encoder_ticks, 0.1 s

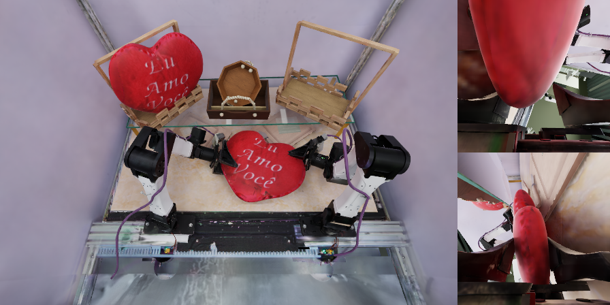R joints -10 108 18 58 -65 60, 282 -190 59, 52 82 -23, -13 -19 -97, 65. L joints -17 108 43 3 67 -32, 229 65 60, -11 -93 -35, 0 -35 94, 88. Camera -135 38 863, 48 4 -88, 2 -100 -4
1930,3281,2257,2703,1311,2727,65,1852,3275,2532,2085,2812,1689,88

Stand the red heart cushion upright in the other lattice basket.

1930,3281,2257,2703,1311,2727,30,1844,3277,2540,2106,2821,1670,89
